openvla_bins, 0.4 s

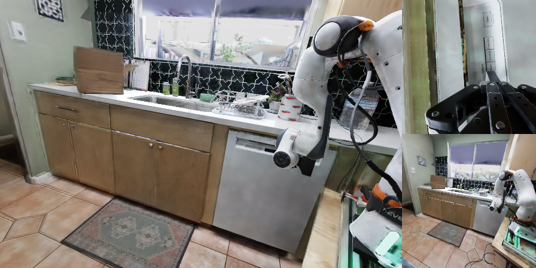R 550 128 970, 64 6 77, -25 96 13, 0. Camera 247, 10 -94 -34

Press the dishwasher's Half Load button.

130 130 138 128 128 128 0
